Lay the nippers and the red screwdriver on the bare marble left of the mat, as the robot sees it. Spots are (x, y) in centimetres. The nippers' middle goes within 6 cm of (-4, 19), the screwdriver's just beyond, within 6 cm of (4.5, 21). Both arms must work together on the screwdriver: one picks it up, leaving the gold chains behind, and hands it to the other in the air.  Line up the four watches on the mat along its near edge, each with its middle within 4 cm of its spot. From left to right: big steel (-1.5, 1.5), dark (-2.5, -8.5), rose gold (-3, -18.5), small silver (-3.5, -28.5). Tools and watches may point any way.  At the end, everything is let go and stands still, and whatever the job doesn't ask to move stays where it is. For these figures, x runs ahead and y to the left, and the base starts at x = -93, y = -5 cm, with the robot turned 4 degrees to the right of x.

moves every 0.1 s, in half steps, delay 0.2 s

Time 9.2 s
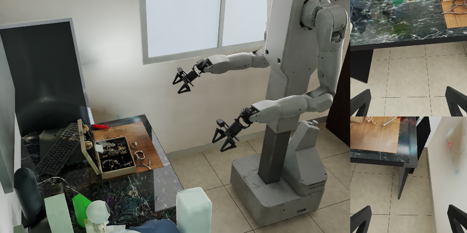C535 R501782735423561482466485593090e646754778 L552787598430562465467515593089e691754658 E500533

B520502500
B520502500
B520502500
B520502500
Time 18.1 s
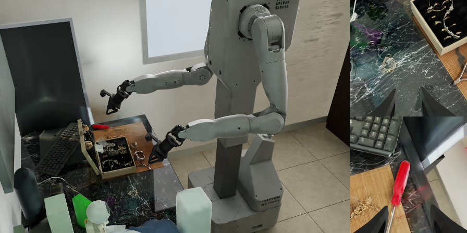C535 R397803699442581508507496600049e536746712 L469795581434575498520520596028e613748598 E500533

R454534469494520487500e417456482 L491504526495532490500
R464548494498516489500 L491508544496542488500
R468538506498512493500 L489504526493538489500
R478520501499506497500 L488502521491536488500
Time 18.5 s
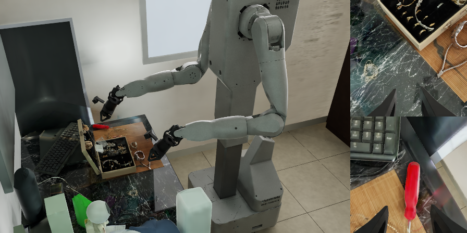C535 R391811692450586510518499598049e523740705 L469799590441580511542519589028e609744587 E500533

R494518498 L484502526493538489500
R496504499e492498518 L484502533495538490500
Re497502522 L486504529496538488500
R499500510 L487504531496538488500
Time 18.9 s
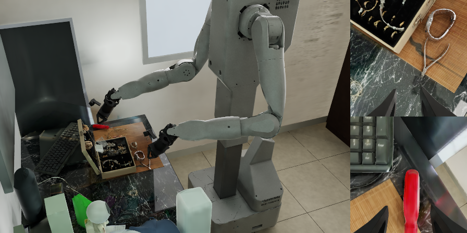C535 R387813691451587510521501598049e516736705 L469802597453586522566517574028e601739578 E500533

R500500517 L483502530493538489500
R503500510 L482502532495538490500
R503500503 L484502535495538490500
Re498500518 L482502534495538490500
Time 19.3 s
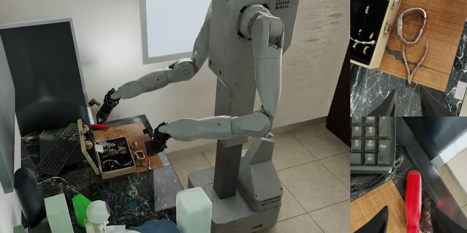C535 R387814692451586511521500598049e516736707 L469805605470590531585510552028e591735573 E500533

Re497500520 L483504536495538490500
R495496507 L480506540497534490500
R499498510 L482508534498526493500
L486506523499518496500
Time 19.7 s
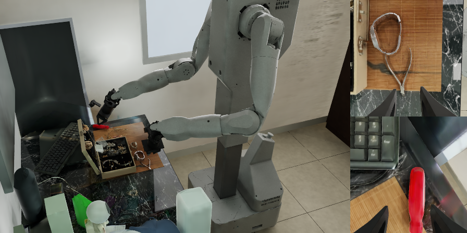C535 R387814693451586511521500598049e516737709 L468809612488593533596503526028e579733573 E500533

R502498494 L491508514499512497500
R503498492e498500518 L495510509499508497500
Re497500520 L495512507501506498500
R497496508 L495510509500506500500
